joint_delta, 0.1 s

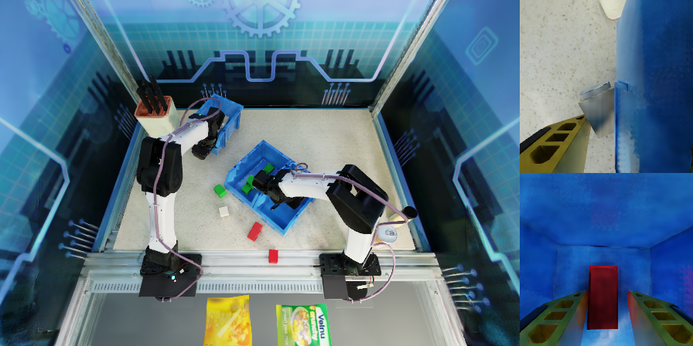R joints 52 108 62 -48 35 93, 259 -132 35, 40 -40 -83, -65 -75 5, 43. L joints -16 125 98 -53 -24 -80, 452 246 59, 24 36 -90, 90 -43 7, 39. Camera -113 2 847, 50 0 -87, 0 -100 0

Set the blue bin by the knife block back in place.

R503439594359499504499 L494480428549516479486
